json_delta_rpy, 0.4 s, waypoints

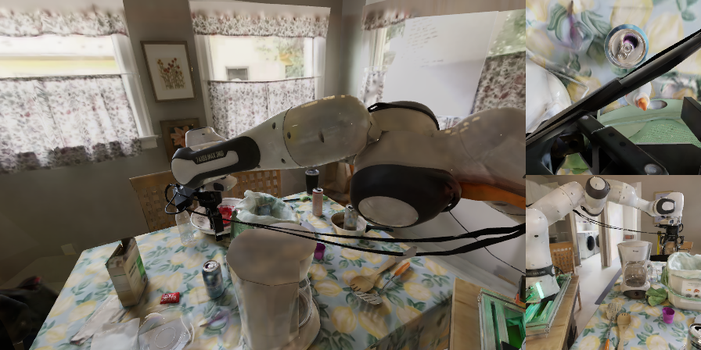R 757 152 235, -3 2 -100, 92 -39 -3, 76. Camera 228 477 663, 63 -69 -36, -75 -66 -7

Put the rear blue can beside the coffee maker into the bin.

{"arm": {"position": {"x": 10.1, "y": 33.1, "z": -46.4}, "rotation": {"roll": -1.2, "pitch": -1.6, "yaw": -0.1}, "grip": 0.86}}
